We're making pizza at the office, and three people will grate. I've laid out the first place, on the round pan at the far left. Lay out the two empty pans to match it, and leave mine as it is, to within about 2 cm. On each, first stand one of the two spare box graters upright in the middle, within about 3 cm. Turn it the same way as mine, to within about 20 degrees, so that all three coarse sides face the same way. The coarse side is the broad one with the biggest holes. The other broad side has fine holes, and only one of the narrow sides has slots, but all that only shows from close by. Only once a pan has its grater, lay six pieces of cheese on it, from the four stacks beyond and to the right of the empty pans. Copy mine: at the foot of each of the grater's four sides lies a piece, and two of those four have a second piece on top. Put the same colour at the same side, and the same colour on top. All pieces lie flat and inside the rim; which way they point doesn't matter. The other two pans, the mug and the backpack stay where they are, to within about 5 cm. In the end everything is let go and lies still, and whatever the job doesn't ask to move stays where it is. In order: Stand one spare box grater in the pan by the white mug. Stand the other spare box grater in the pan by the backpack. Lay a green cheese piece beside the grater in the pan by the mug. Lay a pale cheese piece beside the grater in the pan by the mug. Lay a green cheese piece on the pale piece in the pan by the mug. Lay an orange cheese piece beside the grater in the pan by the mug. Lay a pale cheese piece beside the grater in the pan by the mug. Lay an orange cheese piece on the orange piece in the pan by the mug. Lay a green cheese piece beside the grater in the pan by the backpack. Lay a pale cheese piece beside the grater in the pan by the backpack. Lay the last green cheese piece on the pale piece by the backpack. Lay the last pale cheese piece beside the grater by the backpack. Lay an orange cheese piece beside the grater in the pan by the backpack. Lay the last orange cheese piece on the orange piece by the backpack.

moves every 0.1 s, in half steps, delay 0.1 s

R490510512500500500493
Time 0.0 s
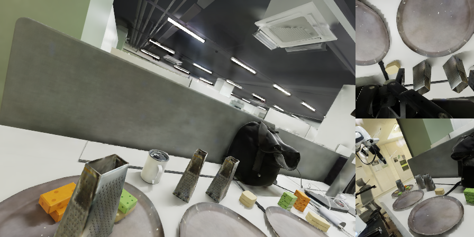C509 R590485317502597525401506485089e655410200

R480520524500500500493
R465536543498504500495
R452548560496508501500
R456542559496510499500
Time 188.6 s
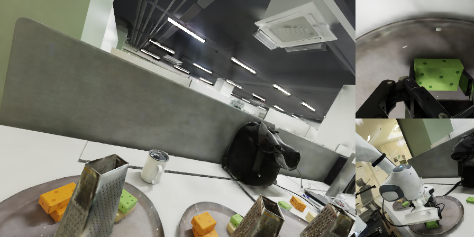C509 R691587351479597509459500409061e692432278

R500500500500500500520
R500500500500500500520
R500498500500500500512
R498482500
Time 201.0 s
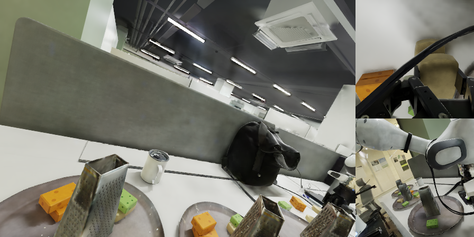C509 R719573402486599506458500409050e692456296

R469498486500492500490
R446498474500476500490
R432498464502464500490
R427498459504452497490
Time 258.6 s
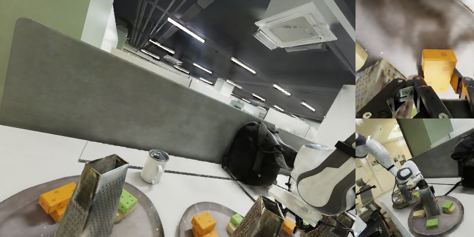C509 R648582372533593515452503588041e612437287

R496526499505502503490
R498526500505502503490
R497520505507500503490
R499516506507500503490
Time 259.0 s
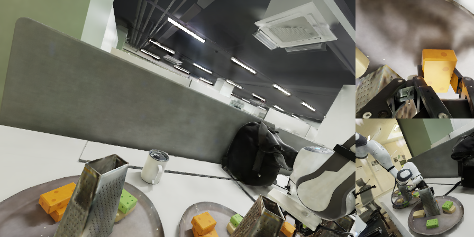C509 R648584370534593514452504588041e612438287

R500512508507500505490
R498508509505500505490
R498508509505500505490
R499506506
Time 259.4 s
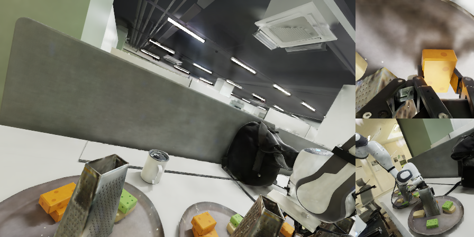C509 R648585371533593516453502588041e611439288

R501504504
hold
hold
hold
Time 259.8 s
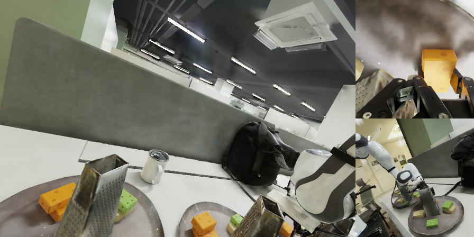C509 R648586371532593517453500588041e612439288

hold
hold
hold
R500502498500502500525
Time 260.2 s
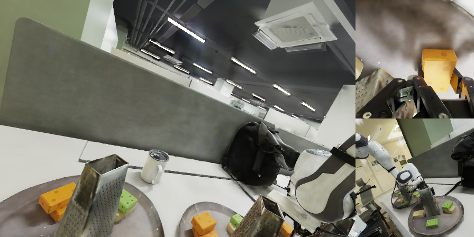C509 R648586371532593517452500588041e612440288

R500500498500502500525
R500500498500502500525
R500500498500500500517
R500480500500500500508
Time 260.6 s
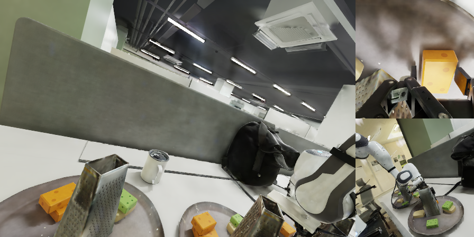C509 R648586371532593517452500588062e612440288

R500462500
R504432520
R505406538
R512404555
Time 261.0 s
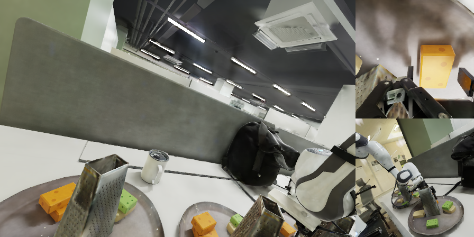C509 R648583373532593518452499588066e612439288

R518412566
R524424573494500499500
R522448553494500499500
R533460555493498497500
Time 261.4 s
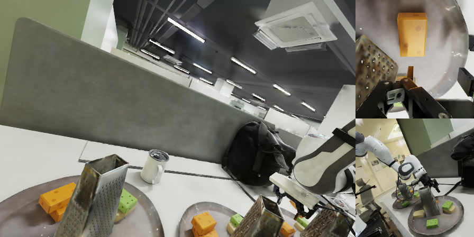C509 R650572383531593519453497588066e616435287

R539466558493496497500
R546468571493494497500
R537478556493496497500
R546484561493488495500
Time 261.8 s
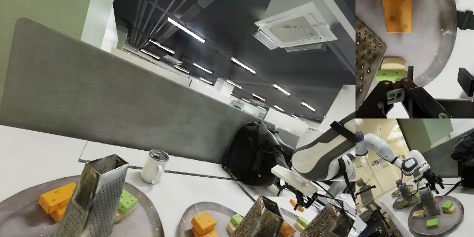C509 R655568390530593519452497588066e619435289

R550490562493478495500
R558492570495470495500
R549494556495478495500
R558496558495476495500
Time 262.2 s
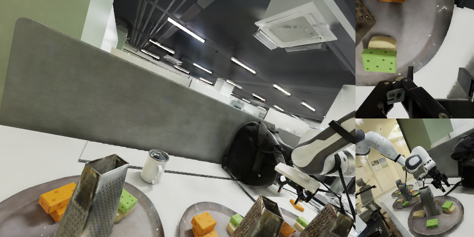C509 R662566400528594521444498583066e626437294

R560498560497470494500
R566500567497466494500
R555500555497472496500
R561504556499472496500
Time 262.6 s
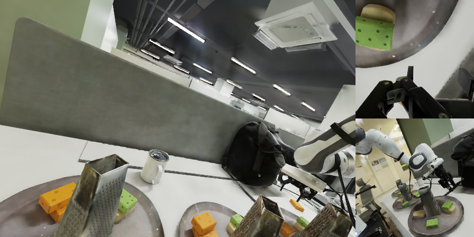C509 R671566407525594523434499575066e634440298

R564506557499468496500
R573510564499464494500
R559508552499472494500
R565512551501472494500
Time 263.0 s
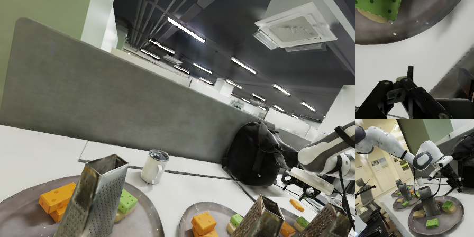C509 R680567413521594526424499565066e643443302

R567514553501470494500
R574518557501464496500
R560514548499472496500
R568516546501472496500
